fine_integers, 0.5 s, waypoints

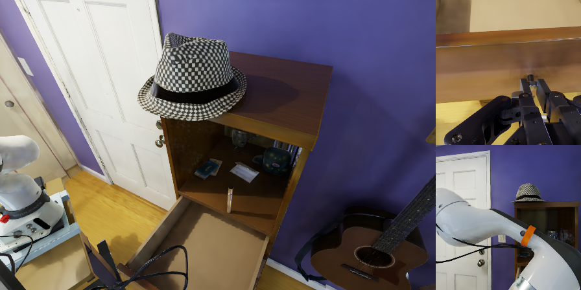R 231 -653 -446, 75 24 -61, 30 -95 0, 14. Camera 255 -813 202, 50 59 -64, 76 -65 1
23051,-65307,-44612,-26754,-4152,-13089,1422

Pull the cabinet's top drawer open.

21050,-66256,-44778,-26980,-4303,-12622,0
